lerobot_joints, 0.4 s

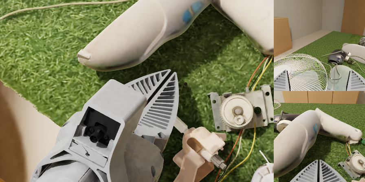R joints 1 -38 -67 -50 43 -1 45, 691 -90 27, 41 72 -55, 87 -49 1, 0. L joints 126 -14 -6 -164 3 16 -16, 345 259 194, 94 0 -34, 1 -100 1, 119. Camera 666 -386 796, -1 35 -94, 100 0 -1
{"right_j1.pos": 0.6, "right_j2.pos": -37.5, "right_j3.pos": -67.4, "right_j4.pos": -49.9, "right_j5.pos": 43.1, "right_j6.pos": -1.2, "right_j7.pos": 44.9, "right_grip.pos": 0, "left_j1.pos": 125.9, "left_j2.pos": -14.3, "left_j3.pos": -5.7, "left_j4.pos": -163.6, "left_j5.pos": 3.1, "left_j6.pos": 16.2, "left_j7.pos": -16.0, "left_grip.pos": 99}

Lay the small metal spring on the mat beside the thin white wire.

{"right_j1.pos": -0.5, "right_j2.pos": -40.4, "right_j3.pos": -66.8, "right_j4.pos": -53.2, "right_j5.pos": 44.0, "right_j6.pos": -1.4, "right_j7.pos": 44.6, "right_grip.pos": 0, "left_j1.pos": 125.9, "left_j2.pos": -14.3, "left_j3.pos": -5.7, "left_j4.pos": -163.6, "left_j5.pos": 3.1, "left_j6.pos": 16.2, "left_j7.pos": -16.0, "left_grip.pos": 99}
